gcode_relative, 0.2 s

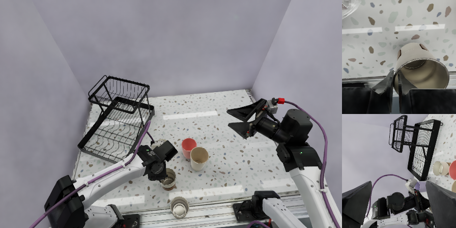R 259 -191 365, 81 57 -15, 2 -28 -96, 88. L 156 107 114, 28 -3 -96, -3 -100 3, 7. Camera -108 56 873, 63 -3 -78, -9 -100 -3

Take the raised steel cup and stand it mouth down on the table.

T1 G91 G1 X12.5 Y-1.2 Z4.4 A4.0 B-0.1 C2.2 S88.4
T2 G91 G1 X12.3 Y-11.7 Z21.3 A-5.3 B-0.1 C0.2 S0.0
